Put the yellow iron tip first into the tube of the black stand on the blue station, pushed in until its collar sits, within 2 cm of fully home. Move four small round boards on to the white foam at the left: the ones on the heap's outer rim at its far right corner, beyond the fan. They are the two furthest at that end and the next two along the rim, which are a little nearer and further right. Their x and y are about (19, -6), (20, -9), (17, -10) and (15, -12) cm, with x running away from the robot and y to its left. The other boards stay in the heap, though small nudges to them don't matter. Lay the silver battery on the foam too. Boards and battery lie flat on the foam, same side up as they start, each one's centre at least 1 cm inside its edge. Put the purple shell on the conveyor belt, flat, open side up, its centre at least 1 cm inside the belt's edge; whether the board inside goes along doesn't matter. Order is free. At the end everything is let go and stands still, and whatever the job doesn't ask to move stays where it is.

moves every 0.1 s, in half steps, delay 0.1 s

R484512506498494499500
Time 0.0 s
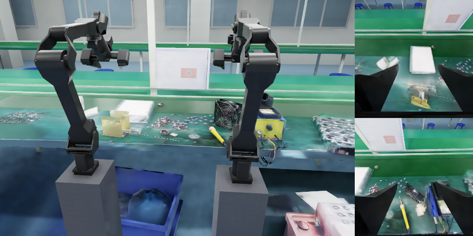C522 R557550499512560579599496488086 L428548512507565575600500491087

R444548519490476498500
R390594529479454493500
R340634522474432491500
R309656498471420487500
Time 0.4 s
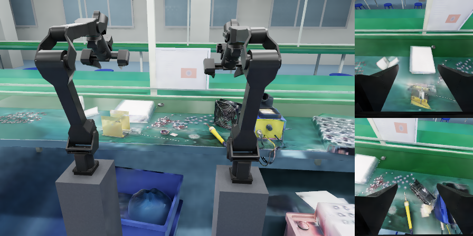C522 R539566502493570571598493517086 L428548512507565575600500491087

R301668462469416487500
R313664428471416485500
R343646408475424487500
R388612412482440490500
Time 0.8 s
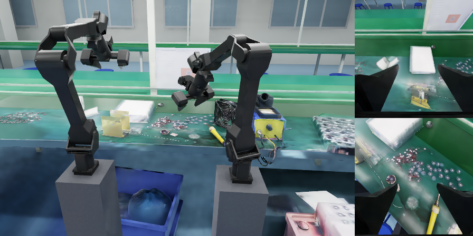C522 R504598490466584543572494570086 L428548512507565575600500491087

R435568439489464495500
R476526474496486498500
R495504496
hold
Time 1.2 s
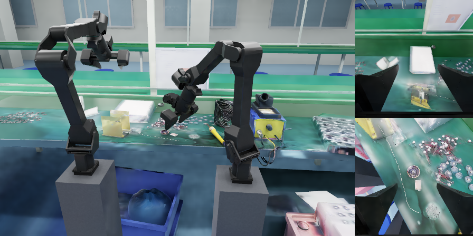C522 R497606482462586533560496580086 L428548512507565575600500491087

hold
hold
R502504501500498500492
R502510501500498500492
R501514503500498500485
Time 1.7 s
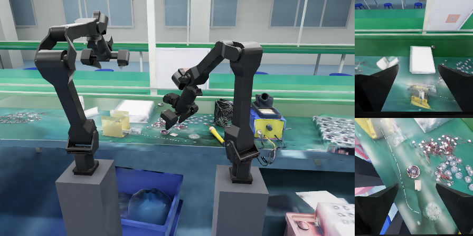C522 R497607483461586533559496580074 L428548512507565575600500491087

R499514502500498500485
R499516502500498500485
R499516502500498500485
R499514502500498500485
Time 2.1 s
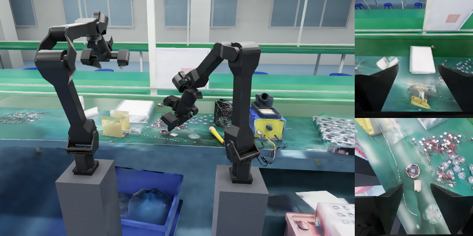C522 R497610483461586532559496581045 L428548512507565575600500491087

R501514503500498500487
R501512503
R501514503500498500494
R499516502500498500507
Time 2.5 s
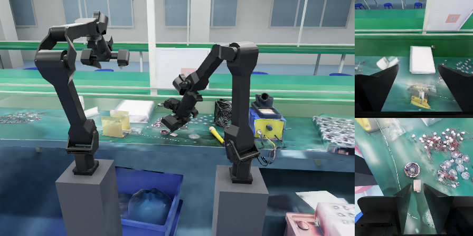C522 R497613483461586532558496581034 L428548512507565575600500491087

R499518502
R499512502
R500508500
R500508500
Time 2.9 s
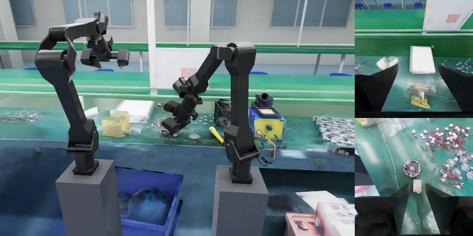C522 R497615484461586532557496582033 L428548512507565575600500491087

R500510500
R498508499
R498504499500498500492
R500504500500500500492
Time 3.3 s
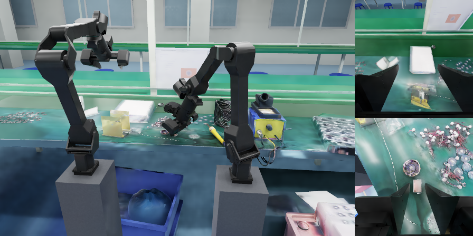C522 R497616483460586531557497582028 L428548512507565575600500491087

R500504500500500500485
R502502501498500499486
R500504500498500499488
R504502502500502500491
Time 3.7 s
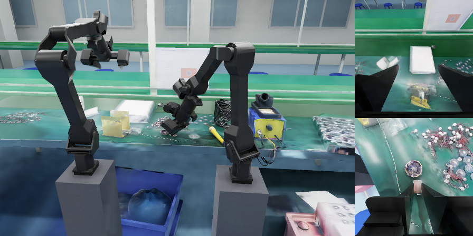C522 R496616483459586530556498583013 L428548512507565575600500491087

R504502502501500498491
R502504501501500498495
R502502501500502500495
R502490501500502500495
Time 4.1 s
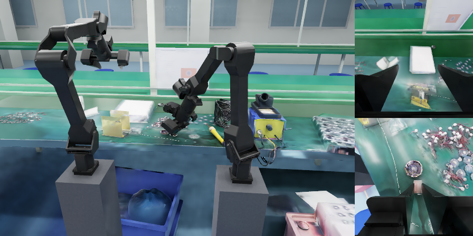C522 R496616483459586531556497583013 L428548512507565575600500491087

R504478502
R504482502
R499478502
R499472502
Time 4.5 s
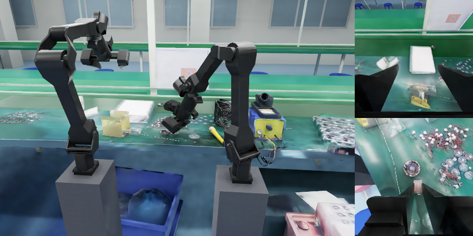C522 R497613483461587531557496582012 L428548512507565575600500491087

R499478502
R498490499
hold
hold
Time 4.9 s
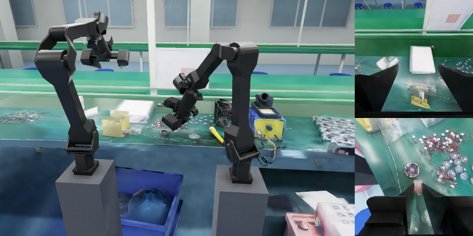C522 R497611484461586532557496582012 L428548512507565575600500491087

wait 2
R496496505
R489494515
R479486533504502502490
R467480547506506502490
R457476560506508502490
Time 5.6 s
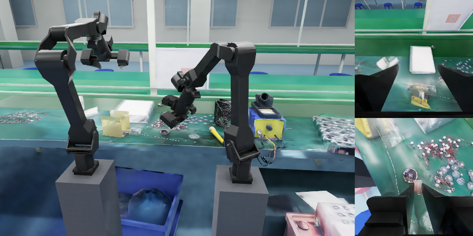C522 R493609489460585533558495581012 L428548512507565575600500491087

R446474570505508504490
R439474576507508505490
R435472581508510506490
R429474583508510508490
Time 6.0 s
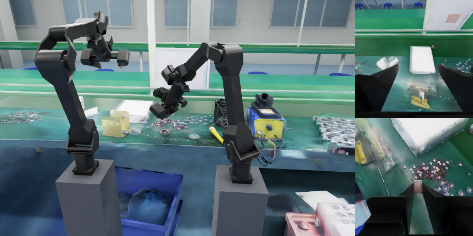C522 R481604504460582540563494577012 L428548512507565575600500491087

R425474583508510508490
R425478579508510508490
R423480571509510510490
R426484566509512510490
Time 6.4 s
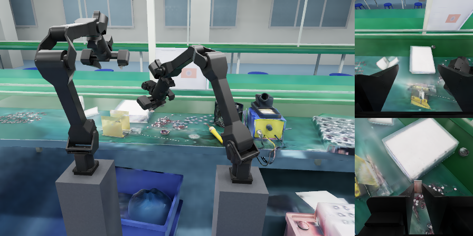C522 R466601520459578547569493572012 L428548512507565575600500491087

R428488560507512509490
R433490554507510509490
R442494544506508511490
R449496537505508509490
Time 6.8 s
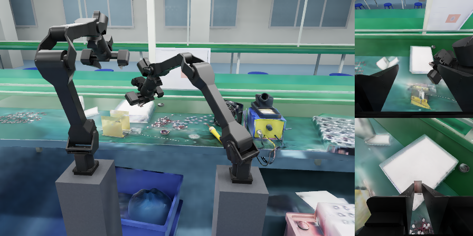C522 R452600531457573554574494567012 L428548512507565575600500491087

R457496529505508509490
R466500522504506506490
R476500516502504505490
R485498509
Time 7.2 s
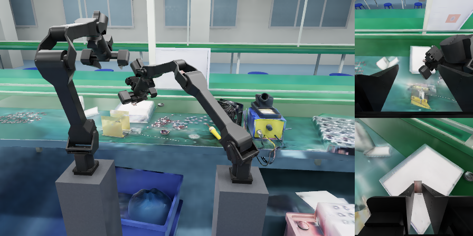C522 R444600535456569557577496564012 L428548512507565575600500491087

R494498504
hold
hold
hold
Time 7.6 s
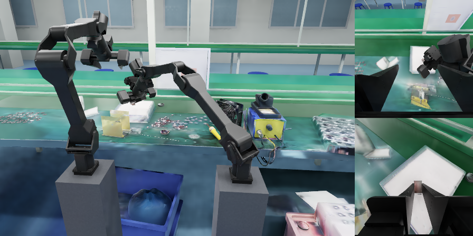C522 R444600536456569558578496563012 L428548512507565575600500491087

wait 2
R499508502
R500518500
R502518501
R502518501
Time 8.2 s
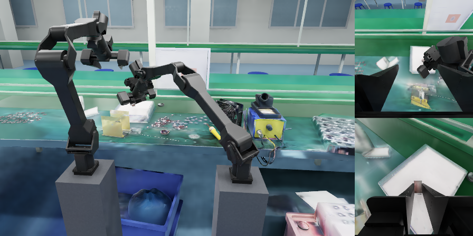C522 R444603536457569558578496563012 L428548512507565575600500491087

R498516499
R498516499
R498512499
R500508500
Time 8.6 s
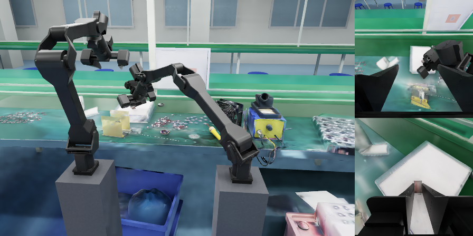C522 R444605536456569558578496563012 L428548512507565575600500491087

R500504500
R502506501499500497521
R500502500498500499521
R500500500500500500518
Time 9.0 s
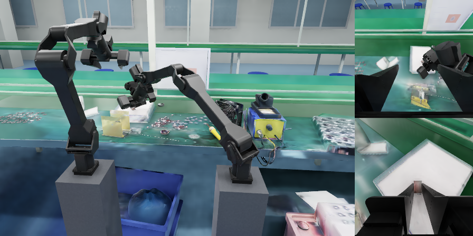C522 R444606536457570557578496563035 L428548512507565575600500491087

hold
hold
hold
hold
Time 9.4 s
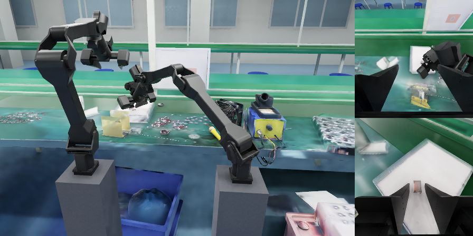C522 R444606536457570557578496563033 L428548512507565575600500491087

R500486500
R499474497
R500480500
R500482500502500501521
R500476500502500501521
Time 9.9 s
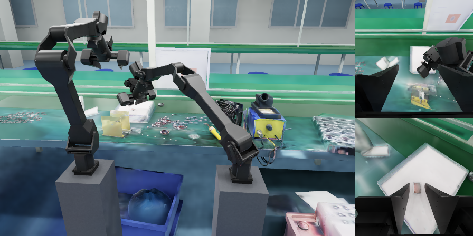C522 R444602536457569558578496563043 L428548512507565575600500491087

R501484498500500500510
R501492498
hold
hold
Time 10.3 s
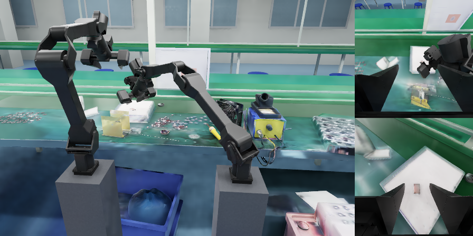C522 R444600536457569558578496563053 L428548512507565575600500491087

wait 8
R501500498
R509500493
R516502483497500497500
R525500474493500495500
R530500465492500494500
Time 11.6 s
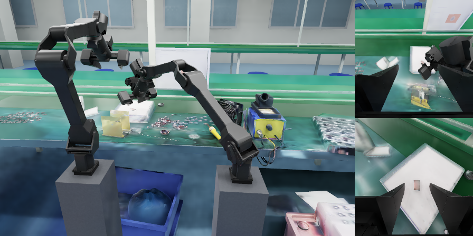C522 R447600533458571556578496563053 L428548512507565575600500491087

R539504456492500494500
R547506446491500492500
R553510438491500492500
R558510431491500492500
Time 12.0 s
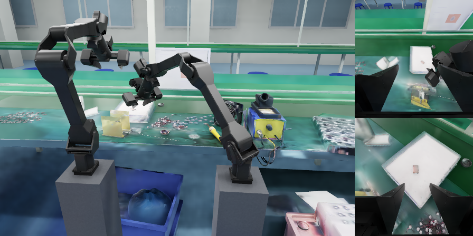C522 R456600522462577552578496563053 L428548512507565575600500491087

R565516426489500491500
R568516423489502491500
R569520421489502491500
R569524421490500493500
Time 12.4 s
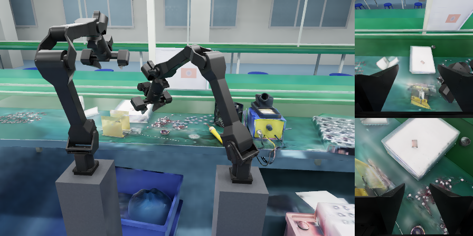C522 R470603507467583546578496563053 L428548512507565575600500491087

R566524422490500493500
R562526427492500494500
R554522436492500494500
R545520447493500495500
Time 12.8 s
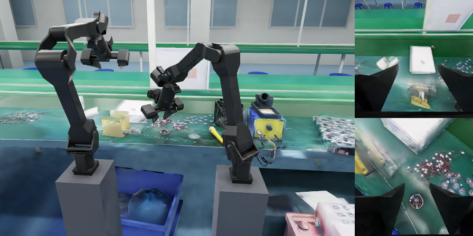C522 R482607492472587541578496563053 L428548512507565575600500491087

R532512461
R519508476499500497500
R507504490
hold
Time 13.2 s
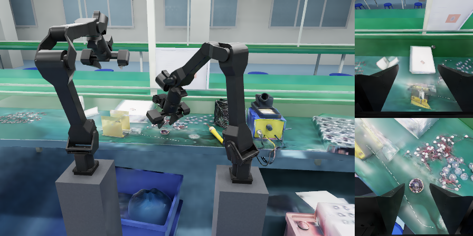C522 R487608486473588539578496563053 L428548512507565575600500491087

hold
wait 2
R500508500
R500518500
R500524500
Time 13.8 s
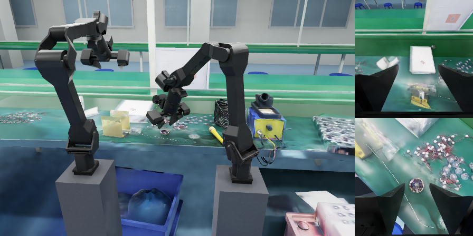C522 R487610486473588540578496563053 L428548512507565575600500491087

R499522502
R500516500
R500514500
R500514500
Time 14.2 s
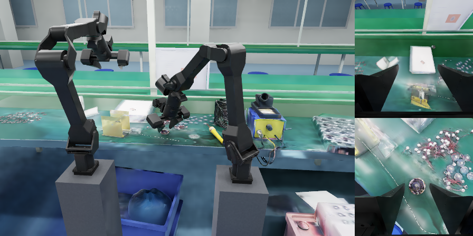C522 R486613487473588540578496563053 L428548512507565575600500491087

R500518500
R500510500
R500504500498500499495
R500500500499500502495
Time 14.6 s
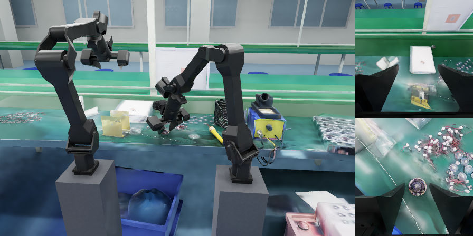C522 R486615487473588539578496563050 L428548512507565575600500491087

R500500500499500502492
R503502499500500500492
R500500500500500500492
R498500499500500500492
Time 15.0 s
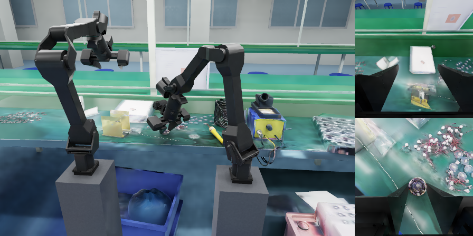C522 R487615487473588539578496563038 L428548512507565575600500491087

R500500500500500500495
R500500500500500500492
R500500500500500500492
R500502500500500500495
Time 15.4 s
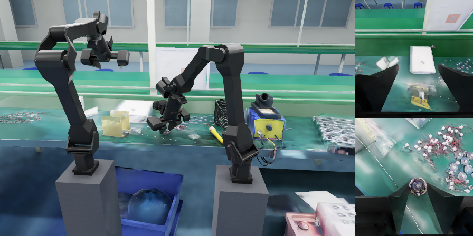C522 R487615487473588539578496563035 L428548512507565575600500491087

R500500500500500500492
R500500500500500500495
R500500500500500500495
R500488500500500500495
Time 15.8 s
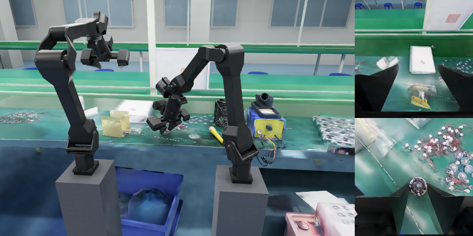C522 R487615487473588539578496563034 L428548512507565575600500491087

R501476498500500500506
R500480500
R500480500
R500474500
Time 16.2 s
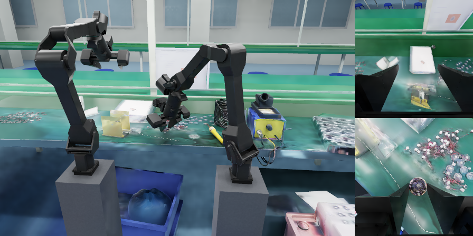C522 R487612486473588539578496563034 L428548512507565575600500491087

R497478501
R499492502
hold
hold
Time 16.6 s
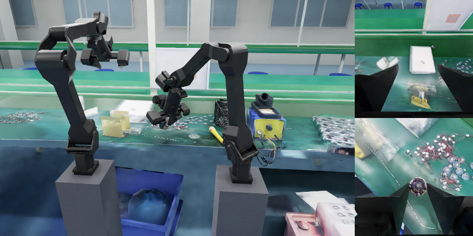C522 R487609487473588539578496563034 L428548512507565575600500491087

hold
R500498504
R500496520500504500500
R500492541500508500500
R501488564500510500500
R504488580500512500500
R510488594502516501500
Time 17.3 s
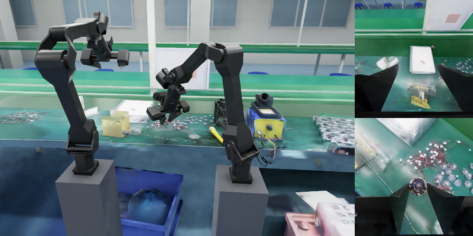C522 R487607498476588541582496557035 L428548512507565575600500491087

R519488606502518501500
R530490613502520501500
R539494617502520501500
R548498616500522500500
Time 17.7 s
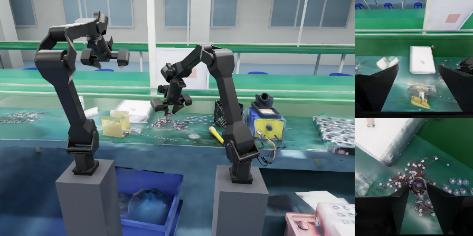C522 R491606520481587545589496546035 L428548512507565575600500491087

R556500613502522501500
R563506606502520501500
R569510597502520501500
R572510586500518500500
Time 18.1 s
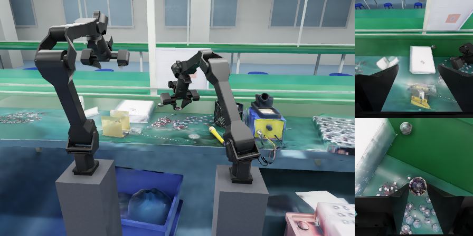C522 R503608542487587548595496532035 L428548512507565575600500491087

R569512571500518500500
R562510557502514501500
R554512545502512501500
R541510531500508500500
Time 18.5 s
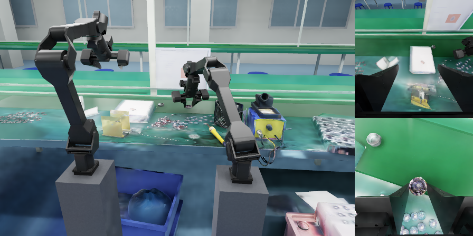C522 R516610554493586550598496522035 L428548512507565575600500491087

R525506517
R508500508
hold
hold
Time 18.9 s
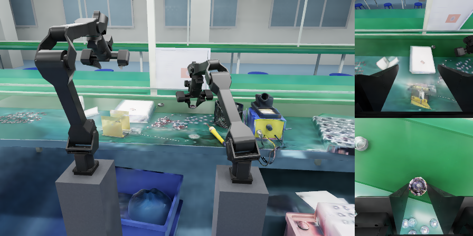C522 R519611557494587550598496520035 L428548512507565575600500491087

hold
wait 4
R500508500
R498514499
R500520500
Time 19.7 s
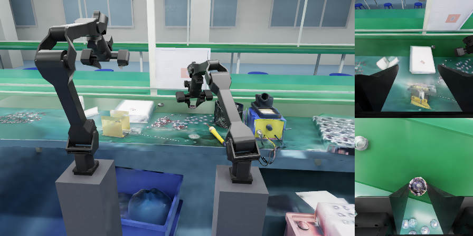C522 R519613556494587549598496520035 L428548512507565575600500491087

R500514500
R500508500
R500510500
R500502500500502500519
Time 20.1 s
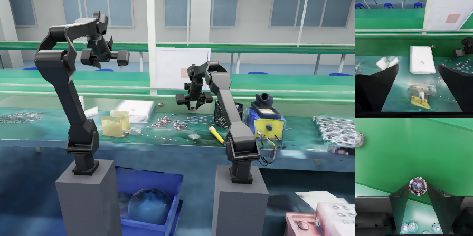C522 R519614556494587550598496520035 L428548512507565575600500491087

R500502500500502500519
R498502499500500500511
hold
hold
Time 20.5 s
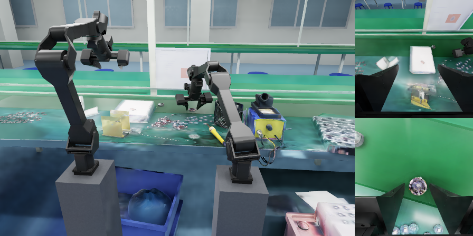C522 R518615556494587549598496520053 L428548512507565575600500491087

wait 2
R500488500
R501478498
R500480500
R502478501
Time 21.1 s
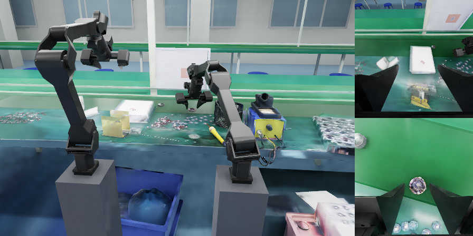C522 R518612556494587550598496520053 L428548512507565575600500491087

R500474500
R501482498
R502492501
hold
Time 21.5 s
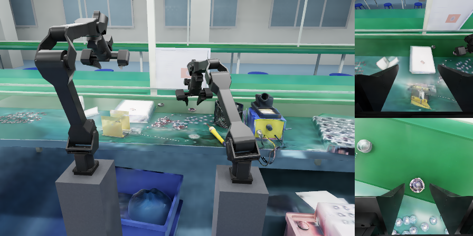C522 R518609556494587550598496520053 L428548512507565575600500491087

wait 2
R515506491496508500500
R549512471481524503500
R588514442468544504500
R609510425460554502500
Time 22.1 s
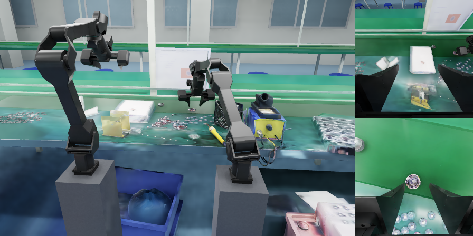C522 R527610550499592540600498505053 L428548512507565575600500491087

R599508423462552501500
R563500445476536500500
R526500474489516500500
R504498495
